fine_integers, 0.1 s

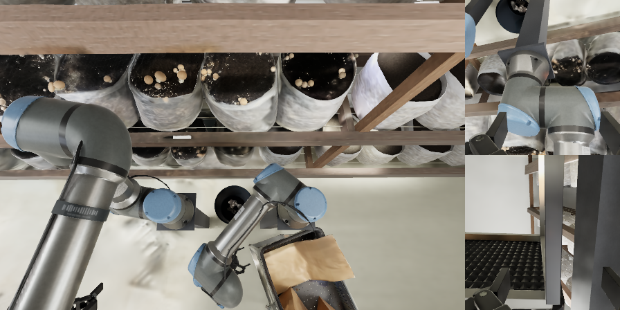R -210 -72 546, 34 -94 7, 94 34 0, 88. L -211 406 1270, 54 -21 -81, 26 96 -7, 87. Camera -103 13 1931, 35 0 -94, -1 -100 0
-21043,-7186,54628,9095,12936,-9765,8760,-21142,40569,126991,3068,25130,-1975,8737

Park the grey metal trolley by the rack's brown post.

-18863,-12828,55226,9104,12947,-9774,8759,-21129,40572,126982,3081,25133,-1980,8760
